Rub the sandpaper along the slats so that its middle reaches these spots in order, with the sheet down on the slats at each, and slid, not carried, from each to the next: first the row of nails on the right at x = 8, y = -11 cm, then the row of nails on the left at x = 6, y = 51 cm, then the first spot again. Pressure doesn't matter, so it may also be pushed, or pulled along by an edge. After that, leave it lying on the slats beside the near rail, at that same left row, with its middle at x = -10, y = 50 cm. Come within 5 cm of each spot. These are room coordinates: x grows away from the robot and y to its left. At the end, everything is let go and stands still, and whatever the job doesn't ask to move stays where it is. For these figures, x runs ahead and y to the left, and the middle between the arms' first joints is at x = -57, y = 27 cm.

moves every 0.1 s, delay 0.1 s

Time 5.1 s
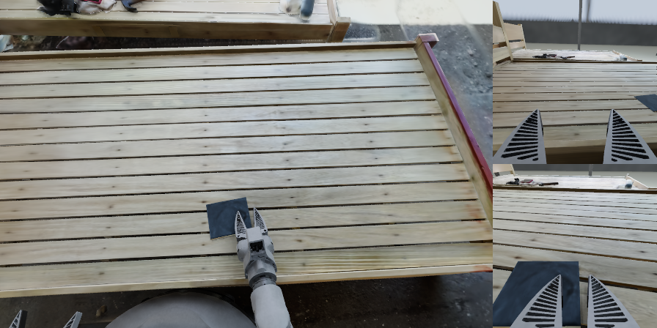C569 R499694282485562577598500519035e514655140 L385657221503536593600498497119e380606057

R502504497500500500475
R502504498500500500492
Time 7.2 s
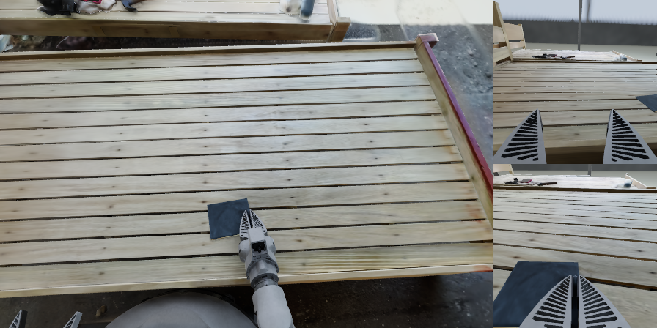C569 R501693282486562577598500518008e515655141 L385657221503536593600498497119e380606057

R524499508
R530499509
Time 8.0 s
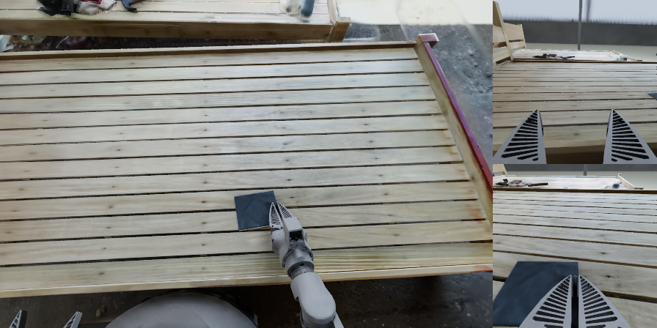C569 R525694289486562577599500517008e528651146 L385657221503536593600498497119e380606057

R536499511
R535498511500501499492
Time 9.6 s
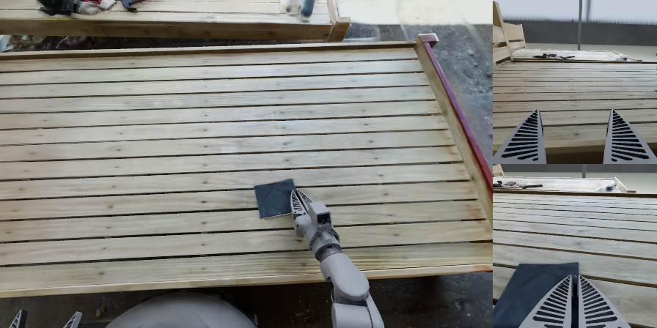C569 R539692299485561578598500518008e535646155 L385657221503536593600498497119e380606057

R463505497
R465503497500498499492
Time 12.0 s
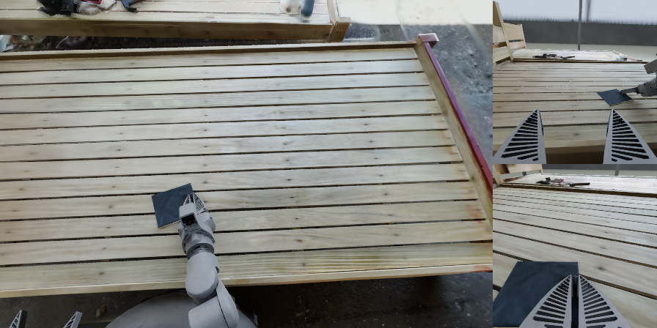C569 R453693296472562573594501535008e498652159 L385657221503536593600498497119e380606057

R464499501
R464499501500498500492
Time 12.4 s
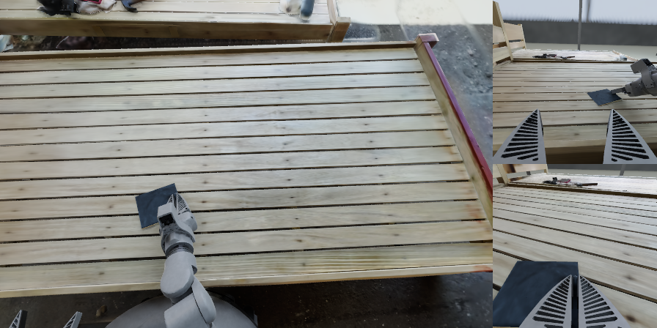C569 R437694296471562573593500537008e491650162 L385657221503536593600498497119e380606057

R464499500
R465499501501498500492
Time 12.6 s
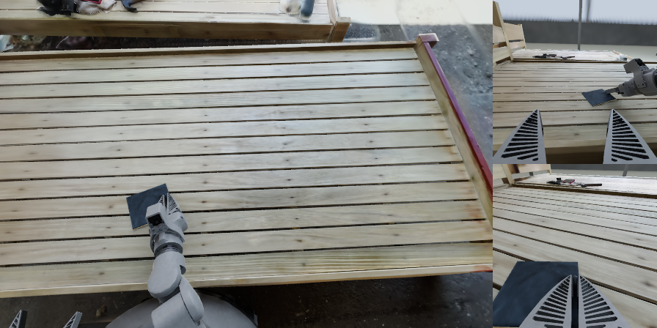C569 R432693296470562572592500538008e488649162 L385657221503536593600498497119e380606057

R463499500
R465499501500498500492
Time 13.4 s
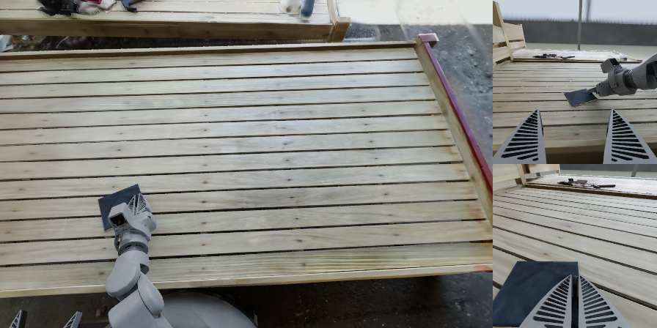C569 R408693295467562571591500542008e475643165 L385657221503536593600498497119e380606057

R485499501e500497507
R492499503501499499492
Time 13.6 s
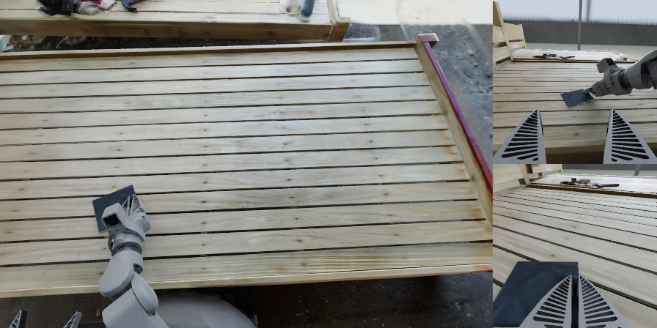C569 R403693295466562571590501543008e474642167 L385657221503536593600498497119e380606057

R493500502
R492499500
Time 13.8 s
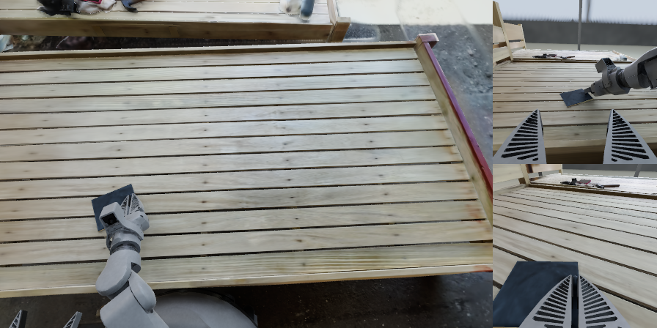C569 R402693296466562571590500543008e474642168 L385657221503536593600498497119e380606057

R492499499
R492500500
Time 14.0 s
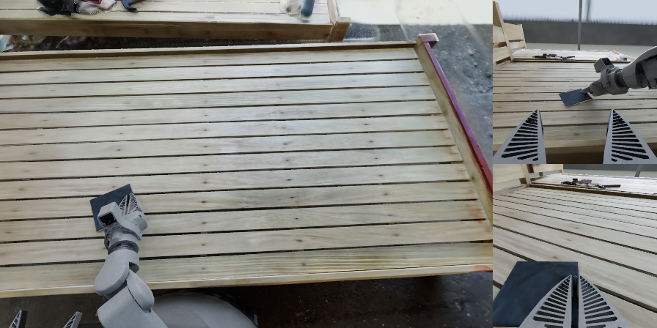C569 R400693295466562571590500543008e473641168 L385657221503536593600498497119e380606057

R493500500e504499505
R494499500e505500506
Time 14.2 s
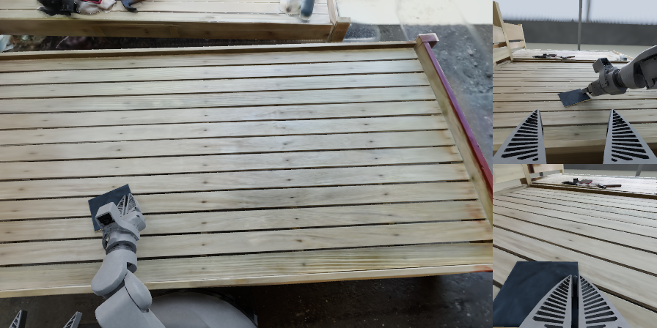C569 R398693295465562570590501544008e473641169 L385657221503536593600498497119e380606057

R501499504
R500500502
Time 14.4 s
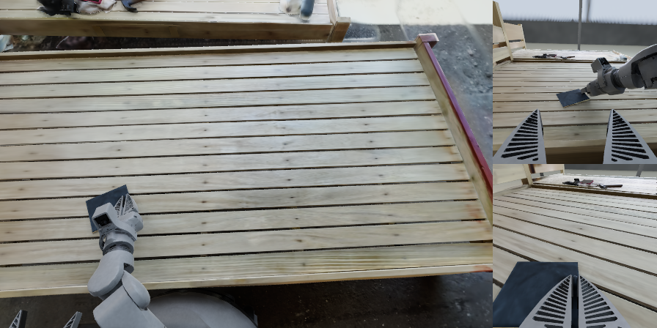C569 R398693295466562570590500544008e474640170 L385657221503536593600498497119e380606057

hold
hold
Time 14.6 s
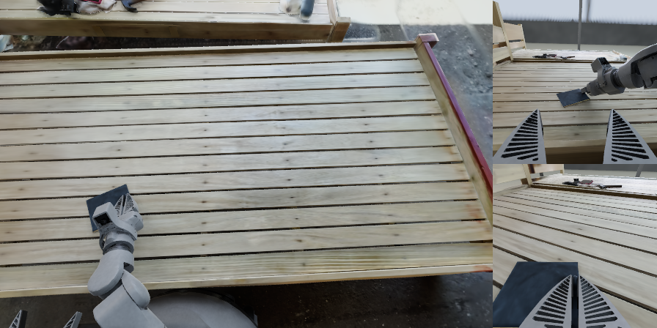C569 R398693295466562571590500543008e474640170 L385657221503536593600498497119e380606057

hold
hold
hold
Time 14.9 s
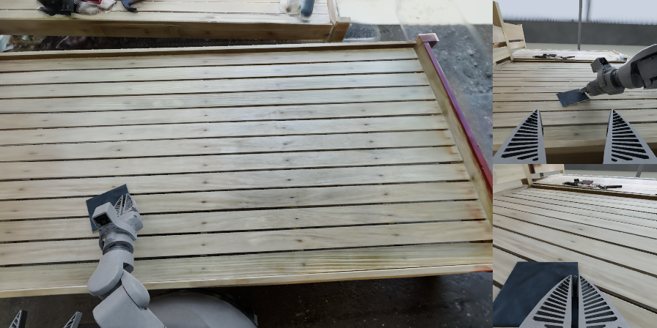C569 R397693295466562571590500544008e474640170 L385657221503536593600498497119e380606057

hold
R506501500
R512501500
R520502499
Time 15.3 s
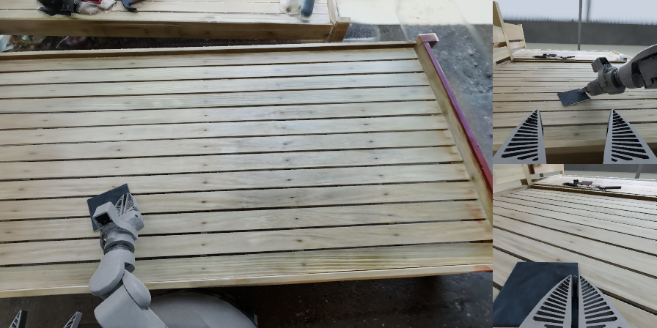C569 R399692296466561571590499543008e475641170 L385657221503536593600498497119e380606057

R526505497499501500492
R533506497
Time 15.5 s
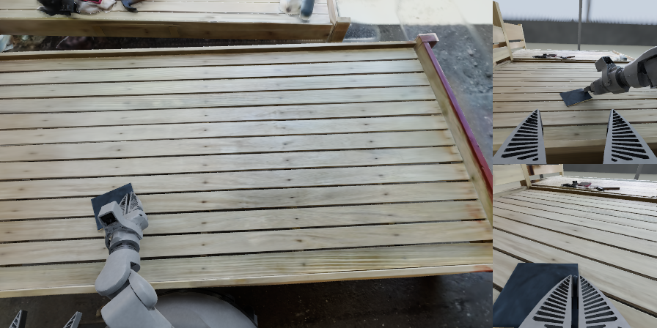C569 R403692297466561572590499543008e478642170 L385657221503536593600498497119e380606057

R536506496499502500492
R537506497
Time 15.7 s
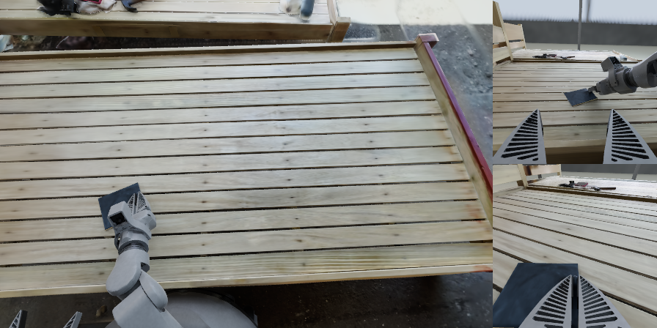C569 R410692297467561572591499542008e481644169 L385657221503536593600498497119e380606057

R535506496499502500492
R538505496
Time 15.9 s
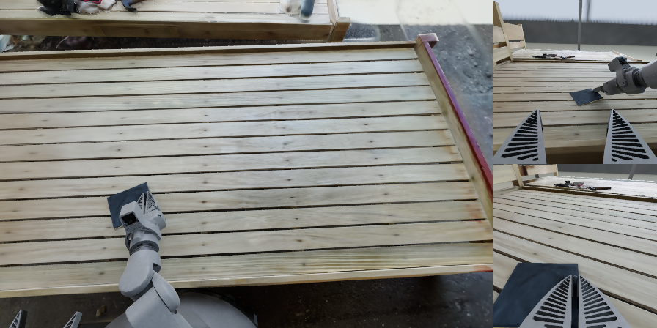C569 R415692297468561572591499541008e484646168 L385657221503536593600498497119e380606057

R536505495499501500492
R537505496499502499492
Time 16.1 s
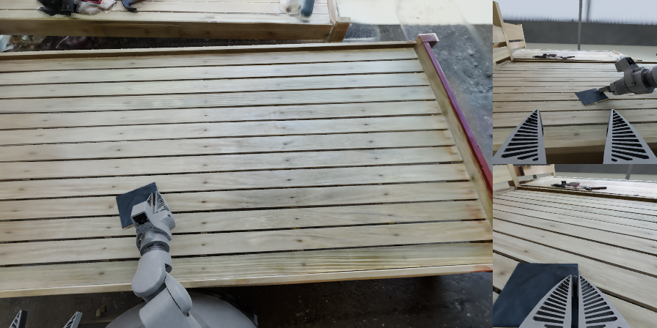C569 R422692297469561573592500540008e488648166 L385657221503536593600498497119e380606057

R536505496
R535505496499502500492
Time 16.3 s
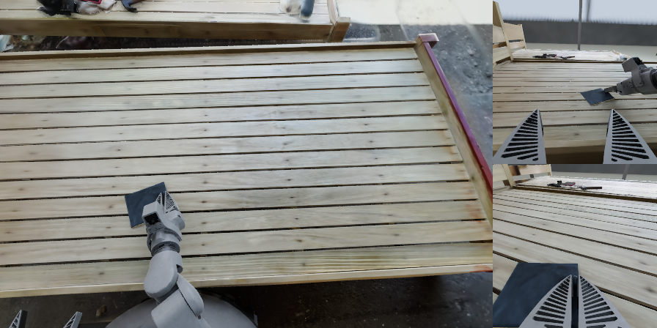C569 R432692297470561574592499538008e493649165 L385657221503536593600498497119e380606057

R536505497
R535506495498501500492
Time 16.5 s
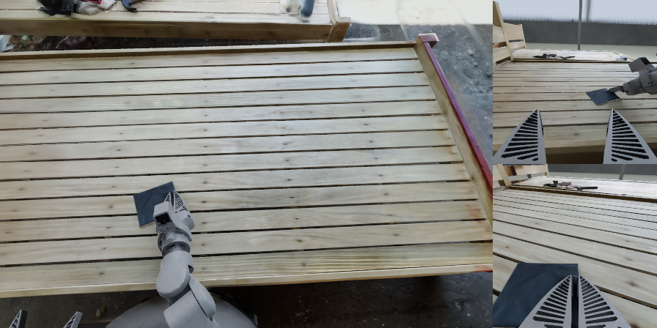C569 R439692297471561574593499537008e497650164 L385657221503536593600498497119e380606057

R536505496499502500492
R536505496
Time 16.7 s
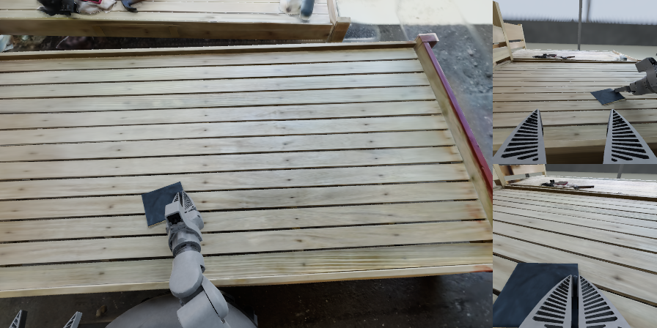C569 R446692297472561574593499535008e501651163 L385657221503536593600498497119e380606057

R536505496499502500492
R536503497
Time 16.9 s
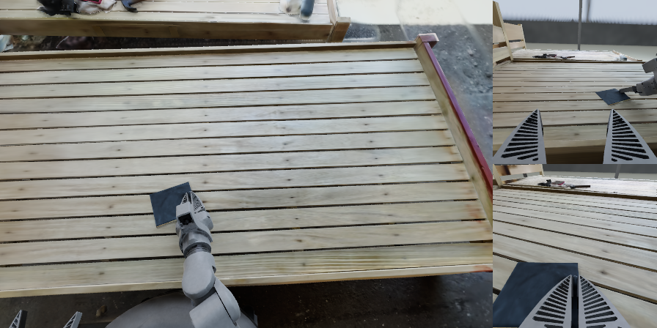C569 R453692297473561574594500534008e505651162 L385657221503536593600498497119e380606057

R534504496499501500492
R537505496499502499492
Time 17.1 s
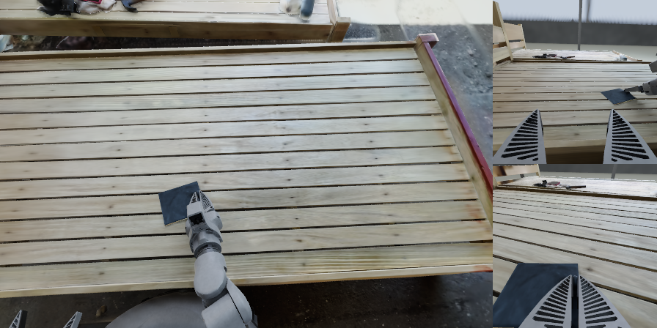C569 R460692298474561575594500533008e508652161 L385657221503536593600498497119e380606057

R535504496
R534504496499501500492e523499494
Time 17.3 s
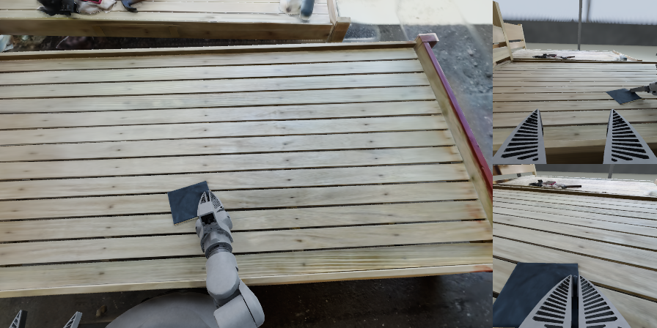C569 R468692298476561575595499531008e512652160 L385657221503536593600498497119e380606057

R536504496499502500492
R537503498
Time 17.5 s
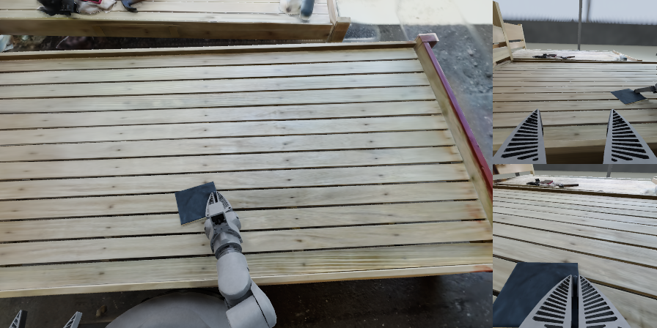C569 R475693297476562575595499530008e516651159 L385657221503536593600498497119e380606057

R534503497500501500492
R536503497500502500492
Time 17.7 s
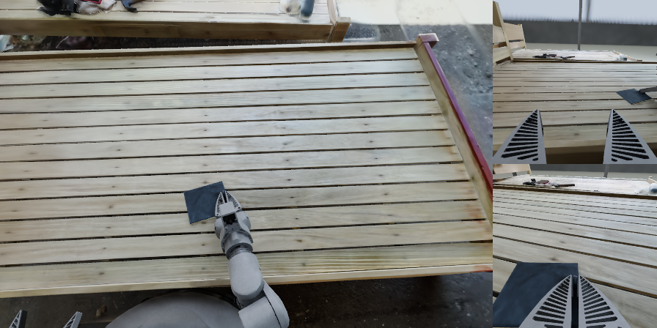C569 R482692298477561576596499529008e520651158 L385657221503536593600498497119e380606057

R535504496
R535504497499502500492
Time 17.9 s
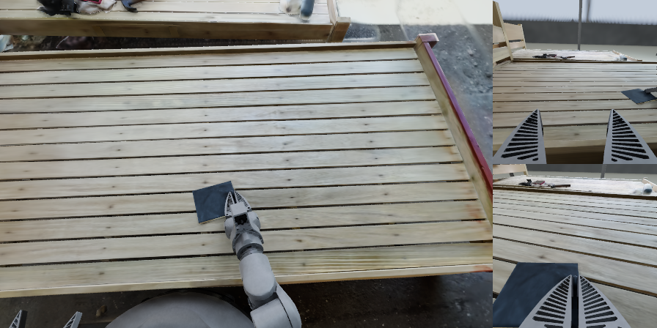C569 R489692298478561576596499528008e524650157 L385657221503536593600498497119e380606057

R537504497
R534504497499502500492
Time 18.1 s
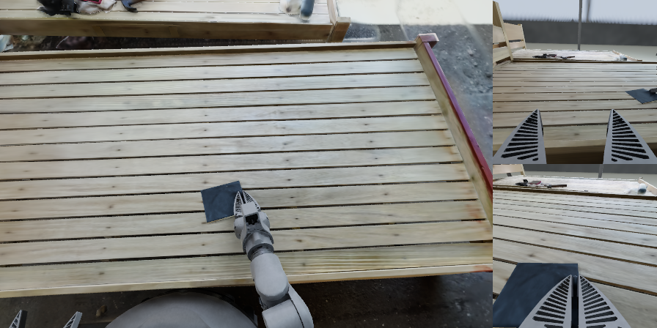C569 R497692298479561576596499527008e527649156 L385657221503536593600498497119e380606057

R536504497
R536504497499502500492
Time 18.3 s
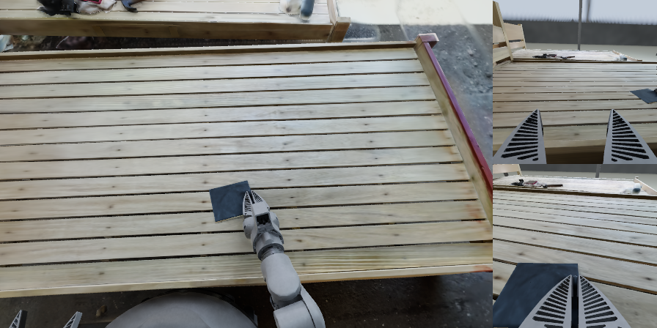C569 R504692298480561577597499525008e530648155 L385657221503536593600498497119e380606057

R536504497
R534504497499502500492
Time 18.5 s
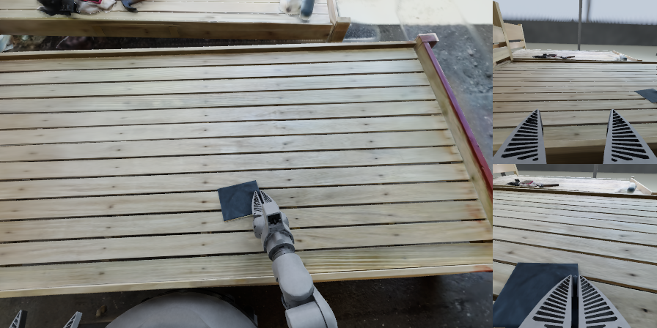C569 R511692298482561577597499524008e533647154 L385657221503536593600498497119e380606057

R537504497
R535504497500502500492
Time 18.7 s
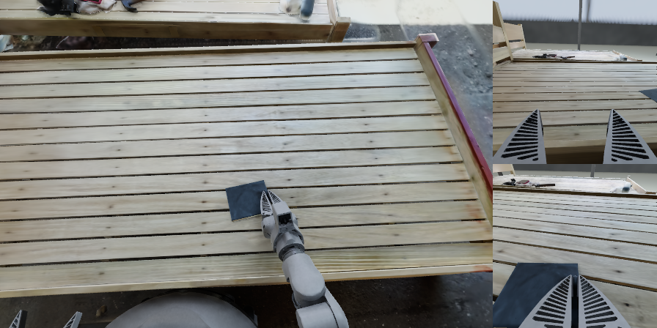C569 R516692298483562577597499523008e535646154 L385657221503536593600498497119e380606057

R536504497
R536504496499502500492
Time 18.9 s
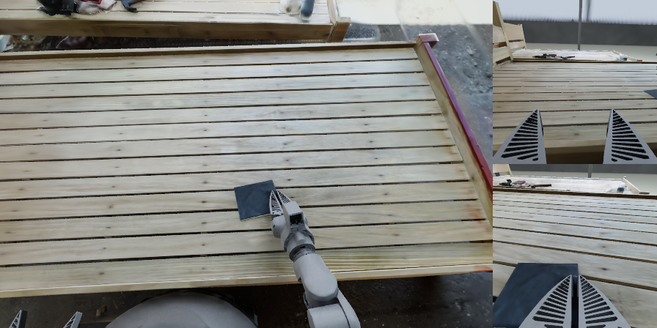C569 R525692298484561577598499521008e539645153 L385657221503536593600498497119e380606057

R537503497
R535503497499502500492
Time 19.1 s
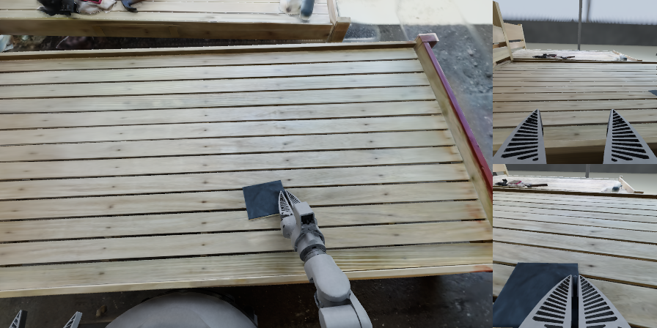C569 R533692298485561577598499520008e541643153 L385657221503536593600498497119e380606057

R537503497
R535503497500502500492
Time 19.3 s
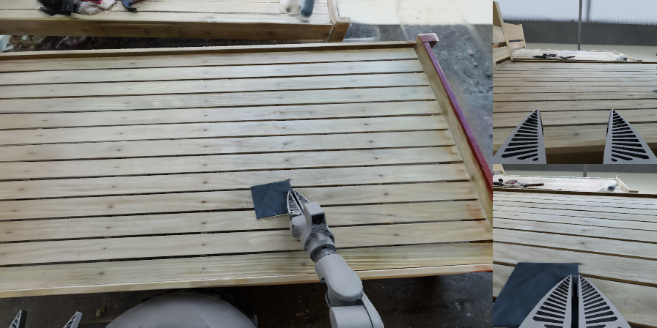C569 R538692298486562578598499519008e543642153 L385657221503536593600498497119e380606057

R533503498
R530503497499502500492
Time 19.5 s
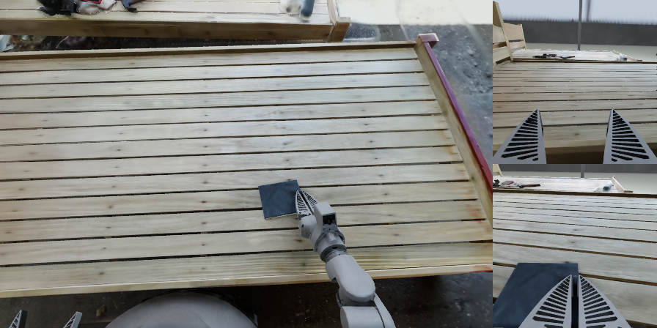C569 R545692298487561578598499517008e545641153 L385657221503536593600498497119e380606057

R526502498
R519500500
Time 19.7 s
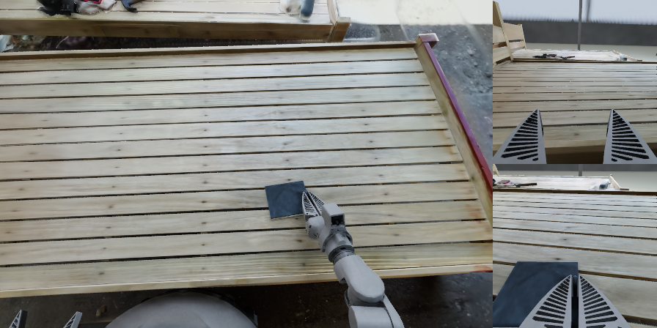C569 R550693298487562578599500516008e546640153 L385657221503536593600498497119e380606057

R505498499
R494498498
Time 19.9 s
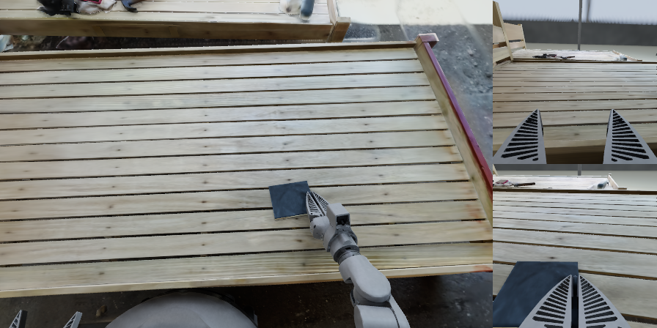C569 R554693298488562578599500516008e547639153 L385657221503536593600498497119e380606057

R483501494500499500492
R475504491499498500492
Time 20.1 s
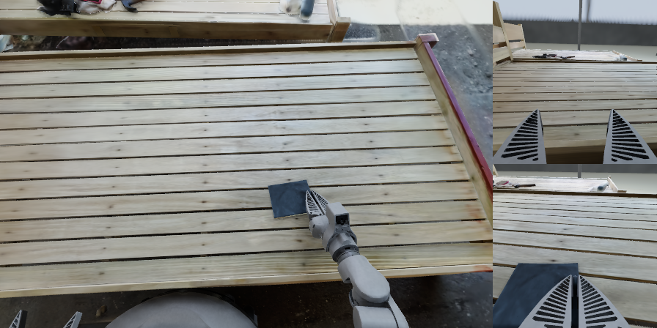C569 R552692298488561578599499516008e547639152 L385657221503536593600498497119e380606057

R468505489
R464505489499498501492
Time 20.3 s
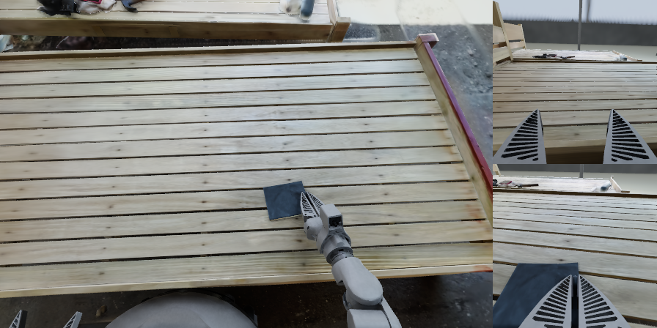C569 R547692297487561578599499517008e546641151 L385657221503536593600498497119e380606057

R462505488499497501492
R463505487499497500492
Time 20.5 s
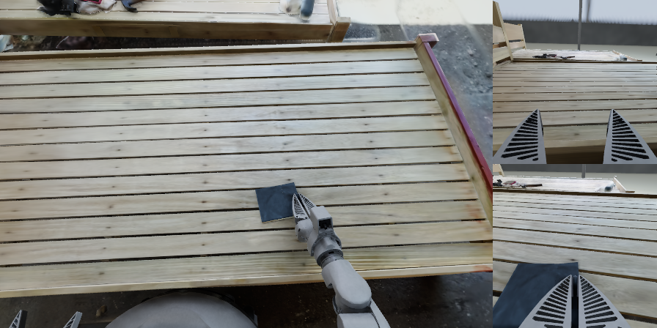C569 R540692295486561578598499518008e544642149 L385657221503536593600498497119e380606057

R462506487499497500492
R462506487e484511492
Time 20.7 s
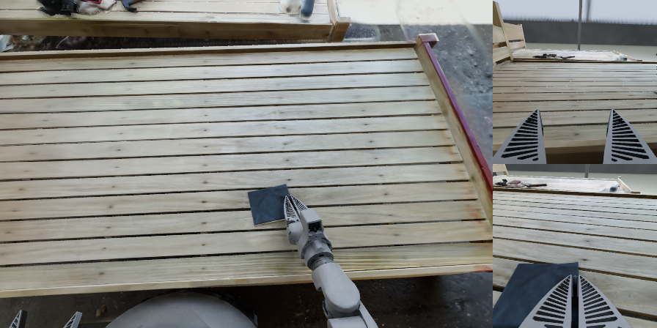C569 R535692294485561578598499520008e543643148 L385657221503536593600498497119e380606057

R462505488499497501492e483511493
R463505488499497501492
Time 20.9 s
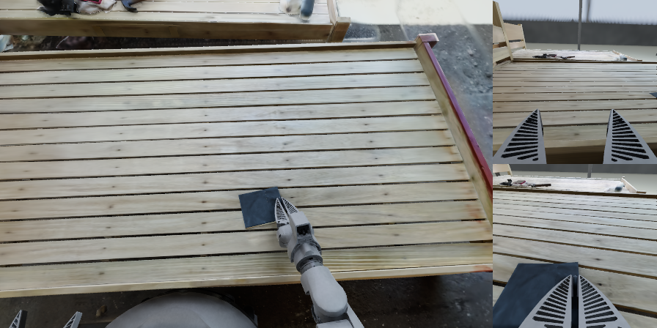C569 R526692291483561577598499522008e540646147 L385657221503536593600498497119e380606057

R464504488
R465504488499498500492
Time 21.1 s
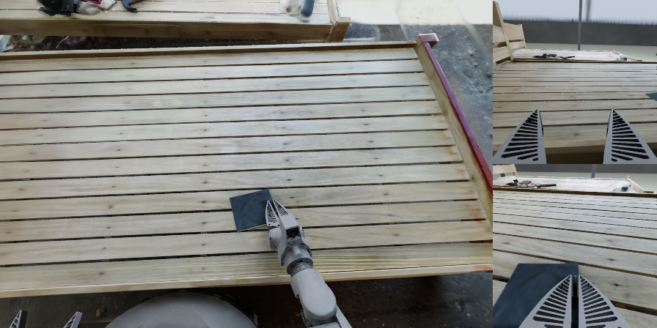C569 R518692290481561577597500524008e537647146 L385657221503536593600498497119e380606057

R464504489499497500492
R465504489
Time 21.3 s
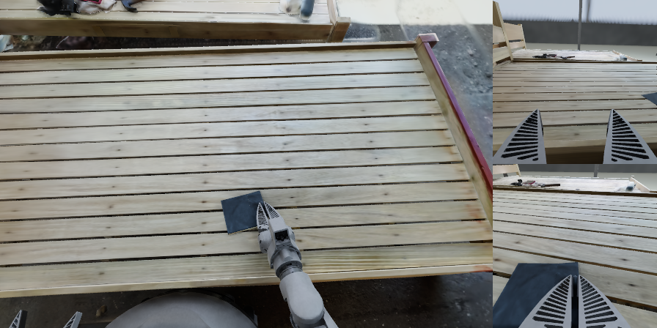C569 R511692288480561576597500525008e534649145 L385657221503536593600498497119e380606057

R466503489500498499492
R466503489500497499492
